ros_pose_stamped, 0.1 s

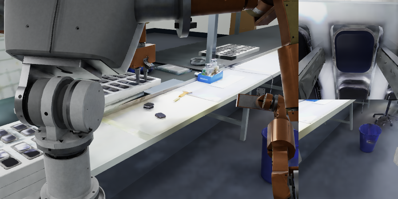R 420 -459 100, 93 -1 -37, -2 -100 -4, 84. L 599 42 115, 1 -1 -100, -92 39 -1, 46. Camera -713 -335 500, 91 24 -34, 25 -97 0
right_pose: {position: {x: 0.4200, y: -0.4594, z: 0.1001}, orientation: {x: -0.826, y: 0.019, z: -0.563, w: 0.008}}
right_gripper: {position: 0.0836}
left_pose: {position: {x: 0.5985, y: 0.0420, z: 0.1149}, orientation: {x: -0.551, y: 0.834, z: -0.006, w: 0.003}}
left_gripper: {position: 0.0456}

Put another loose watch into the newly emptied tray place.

right_pose: {position: {x: 0.4200, y: -0.4593, z: 0.1000}, orientation: {x: -0.826, y: 0.020, z: -0.563, w: 0.009}}
left_pose: {position: {x: 0.6029, y: 0.0396, z: 0.1310}, orientation: {x: -0.598, y: 0.802, z: -0.008, w: -0.001}}
left_gripper: {position: 0.0530}
